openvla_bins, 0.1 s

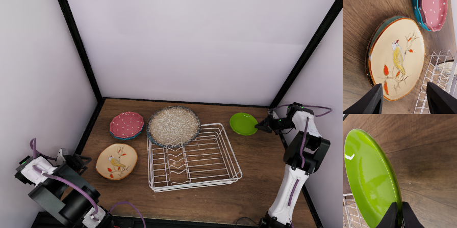R 472 70 987, -60 18 78, 70 58 41, 3. L -366 216 778, 42 -2 91, 51 -82 -26, 44. Camera 859, 2 -67 -74

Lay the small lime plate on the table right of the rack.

129 132 134 125 128 131 0 128 128 128 128 128 128 132
